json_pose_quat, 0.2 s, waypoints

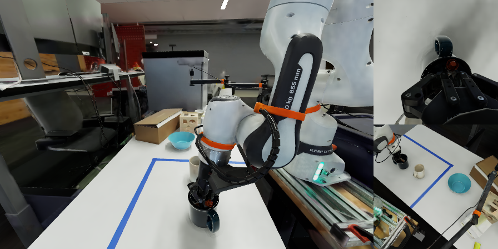R 425 124 81, 13 1 -99, 93 34 12, 17. Camera 498 482 496, -5 -93 -36, -100 6 -1
{"arm": {"position": [0.425, 0.124, 0.081], "rotation": [0.050, 0.574, 0.816, 0.040], "gripper": 0.017}}

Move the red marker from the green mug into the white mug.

{"arm": {"position": [0.417, 0.125, 0.120], "rotation": [0.034, 0.576, 0.816, 0.042], "gripper": 0.000}}
